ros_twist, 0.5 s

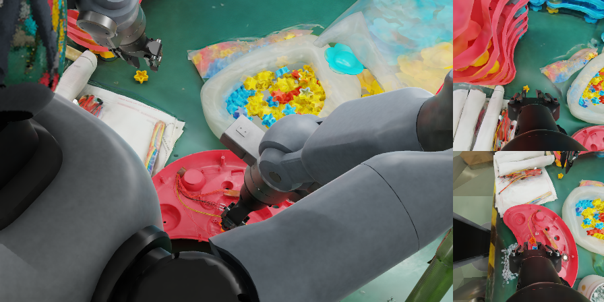R 319 -32 40, -3 33 -95, 100 -7 -5, 27. L 493 272 54, 32 10 -94, 30 -95 0, 33. Camera -171 -357 1126, 46 31 -83, 56 -83 0

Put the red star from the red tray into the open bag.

right_twist: {linear: {x: -0.001, y: 0.000, z: -0.001}, angular: {x: 0.00, y: 0.00, z: 0.00}}
right_gripper: {position: 0.028}
left_twist: {linear: {x: -0.005, y: 0.018, z: -0.015}, angular: {x: 0.00, y: 0.00, z: 0.01}}
left_gripper: {position: 0.034}
